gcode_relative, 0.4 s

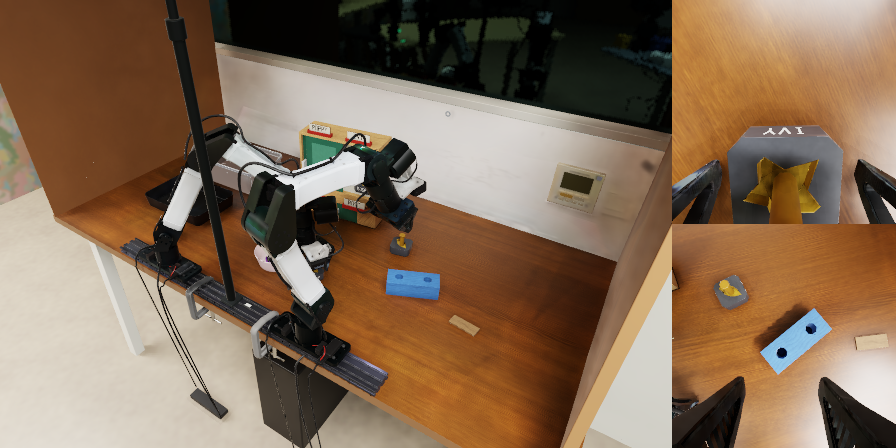R 281 -325 232, 48 -13 -87, -26 -97 1, 54. L 208 -97 19, -12 -23 -97, -89 45 1, 92. Camera -598 -742 901, 67 47 -57, 57 -82 -1

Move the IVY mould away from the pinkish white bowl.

T1 G91 G1 X0.0 Y0.0 Z0.0 A0.0 B0.0 C0.0 S54.4
T2 G91 G1 X1.6 Y-3.6 Z11.4 A0.0 B-0.3 C0.2 S29.2
